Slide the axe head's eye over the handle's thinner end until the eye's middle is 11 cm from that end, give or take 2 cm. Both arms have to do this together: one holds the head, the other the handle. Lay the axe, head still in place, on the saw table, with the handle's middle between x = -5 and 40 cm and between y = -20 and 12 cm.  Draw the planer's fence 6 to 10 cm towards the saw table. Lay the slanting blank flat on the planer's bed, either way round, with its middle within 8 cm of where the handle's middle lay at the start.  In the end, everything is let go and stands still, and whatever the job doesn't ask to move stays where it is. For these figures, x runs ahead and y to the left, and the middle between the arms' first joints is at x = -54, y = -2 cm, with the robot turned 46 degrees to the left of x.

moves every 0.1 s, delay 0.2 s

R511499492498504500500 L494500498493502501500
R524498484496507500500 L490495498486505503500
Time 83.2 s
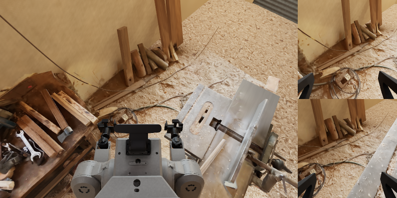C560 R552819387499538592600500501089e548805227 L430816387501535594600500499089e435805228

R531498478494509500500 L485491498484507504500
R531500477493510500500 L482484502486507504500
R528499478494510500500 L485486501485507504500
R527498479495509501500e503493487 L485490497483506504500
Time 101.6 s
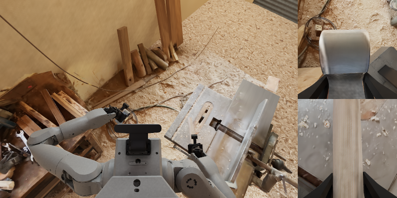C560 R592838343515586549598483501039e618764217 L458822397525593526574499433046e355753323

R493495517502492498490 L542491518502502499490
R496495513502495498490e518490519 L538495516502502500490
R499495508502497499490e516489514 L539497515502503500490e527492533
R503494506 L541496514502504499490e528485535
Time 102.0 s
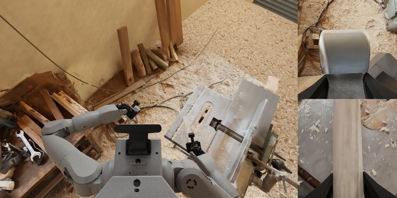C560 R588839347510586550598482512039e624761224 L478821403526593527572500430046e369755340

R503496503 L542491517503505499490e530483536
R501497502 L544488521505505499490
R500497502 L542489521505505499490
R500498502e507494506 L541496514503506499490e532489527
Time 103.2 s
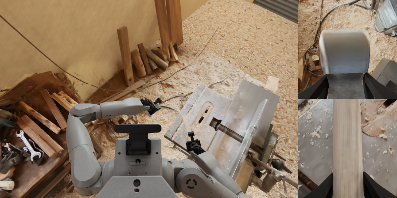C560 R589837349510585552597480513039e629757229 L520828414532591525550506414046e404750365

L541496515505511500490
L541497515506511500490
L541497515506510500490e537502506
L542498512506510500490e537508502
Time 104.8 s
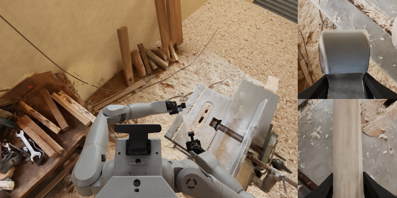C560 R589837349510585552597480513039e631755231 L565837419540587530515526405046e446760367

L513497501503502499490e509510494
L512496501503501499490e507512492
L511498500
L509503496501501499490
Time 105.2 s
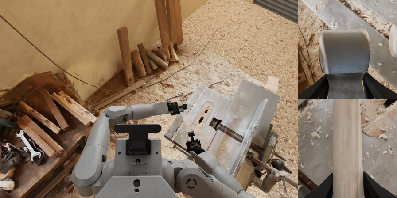C560 R589837349510585552597480513039e631755231 L569837421541585533514530406046e448762365

L510500498502502499490
L508496501
L505493504e502504497
L503494504e501504497
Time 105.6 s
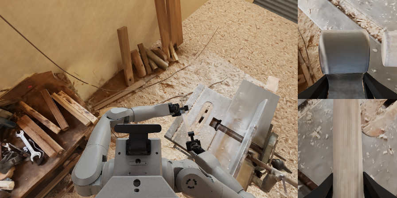C560 R589837350510585552597480513039e631755231 L571840418541586532512529405046e450764363

L502495503
L500498502
L500496503
L501496503
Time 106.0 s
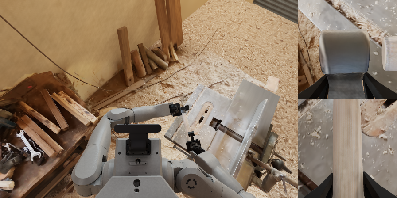C560 R589837350510585552597480513039e631755231 L572840418541585532512530405046e451765363

L501496503
L501496503
L501497502
L501498501
hold
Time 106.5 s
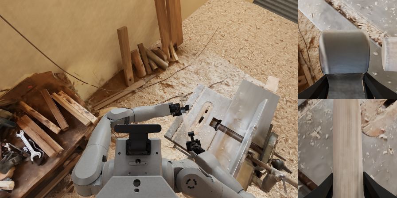C560 R589837350510585552597480513039e631755231 L572839418542585533512530405046e451765363

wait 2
L498497494
L496494488
L499495484
L499501485
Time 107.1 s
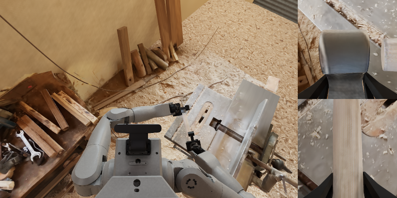C560 R589837350510585552597480513039e631755231 L572837416542584533512531406046e450765363

L499505489
L500504492
L499505496498500501490
L499506498497500500490
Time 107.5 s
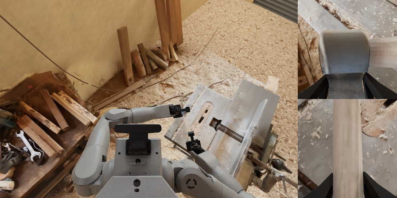C560 R589837350510585552597480513039e631755231 L572836413542584533512531406046e448766362

L499508499497500500490e502506496
L499509500497500500490e502507495
L499509496493500500490
L499509491488500499490
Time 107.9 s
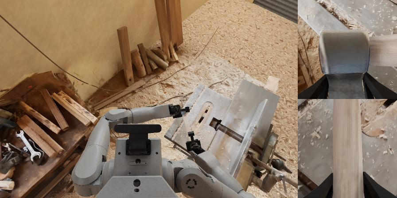C560 R589837350510585552597480513039e631755231 L572837414542585531512529405046e448767362

L502504489487500498490
L504502489487500498490
L504502484488500499490
L505501481489500499490
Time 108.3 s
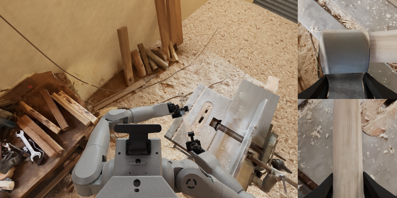C560 R589837349510585552597480513039e631755230 L571840411544588517513513402046e449768362

R500500506 L505500479491500499490
R499500512 L505501477493500499490
R497499524 L504502482495501499490
R498498535e507514535 L502502489497501499490
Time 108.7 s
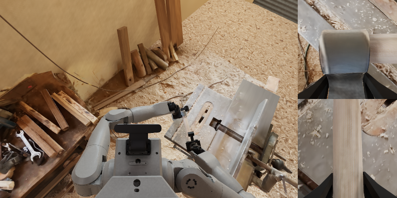C560 R589838350510585552597481513039e632756232 L572839407544589509513504401046e449768361

R498498541e509514542 L500504496
R499497543 L500505497
R501497533e508506534 L500504497
R500499530e507505531 L499507497e501497502
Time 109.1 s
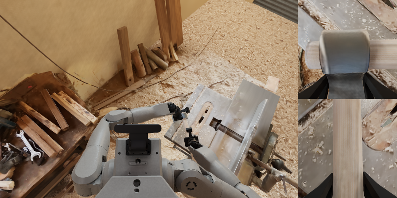C560 R587839361510585551597481513039e633761242 L573840403545589507513501401046e449769361

R499500526 L500508496e502497502
R502499525 L500506497
R500498517e504500518 L502502499
R499502511e506496517 L502505498
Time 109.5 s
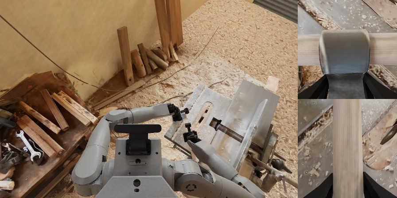C560 R587840369510585551597480514039e635763252 L572842403545589506513500401046e449768361

R500505508 L502508497
R504503510 L502509496
R502503508 L502510494
R499505504e503498509 L502511494
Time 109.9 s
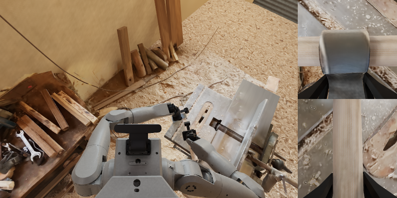C560 R586842371511585551597480513039e636763256 L572843404545589507513501401046e449768361

R499505503e504495509 L502511493
R501503504 L501510494
R503501506 L502509494
R501500505 L502506494
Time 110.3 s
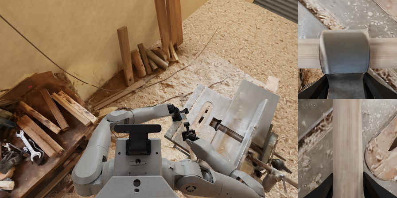C560 R585845371510586551597481513039e636763258 L572846404545589507513501401046e450769360

R499500502 L501505494
R500500502 L500505494
R500500502 L500505494
R500500502 L500505494
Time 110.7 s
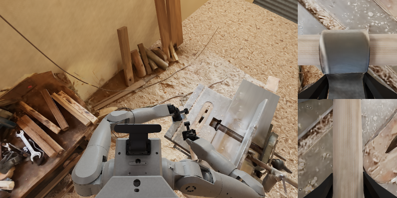C560 R586845372511585552597480513039e636763258 L572846404546589507513501401046e451769360

L500505494
L500504495
L500503496
L500502498
hold
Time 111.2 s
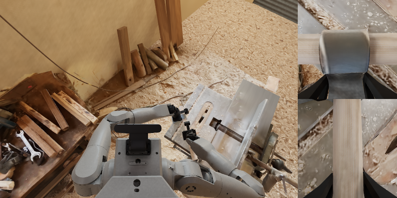C560 R586845373510585552597480513039e636763258 L572846404546589507513501401046e451769360

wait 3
R500500500500500500526 L500501499500500500527
R499500500500500500526 L500501499500500500527
R499500500500500500524 L500501500500500500525
R500502497498500500507 L499500500500500501507
R500504495
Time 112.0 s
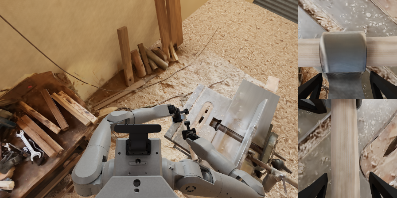C560 R586844374511584553597480513060e636763259 L573847404546589507513501401068e451769360

R500503496
R500502498
R501489497 L496480501
R501476495 L493461500
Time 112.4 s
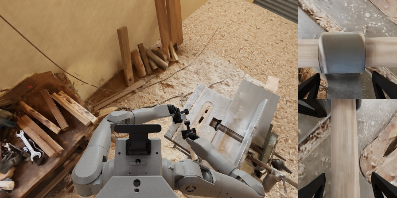C560 R586844374511584553597480513063e637762259 L573847403546589506513501401072e450769360

R501467495 L489450500500498499500
R502471490500500499500 L482449508501496499500
R504476486500501500500 L468464506502494499500
R506479483501502501500e514466495 L458476502502492499500
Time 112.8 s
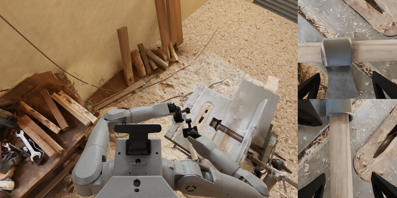C560 R587833374511584554597480511063e639758258 L572833400547588505513499401072e445767362

R510485482501503500500e511470490 L454489499501490499500e449499498
R511488480501504500500e504481481 L453498498501489499500
R511489480502504500500 L457497499502490499500
R513492477502506501500e486507456 L459495499501490498505e458503490
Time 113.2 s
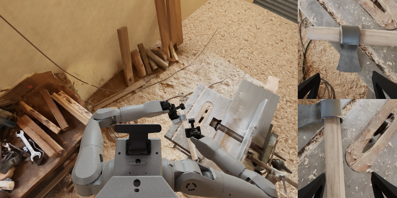C560 R590825371513582556598479508063e643749255 L559822401548587514524502403072e429766362

R516494475503507501500e477517445 L459496498501490498505
R517495473503508502500e470523439 L458495499502490498500
R517495473503507503500e468521442 L458497497501490498500e460501487
R517494474503507502500e467518445 L458500495500490499500e460494490
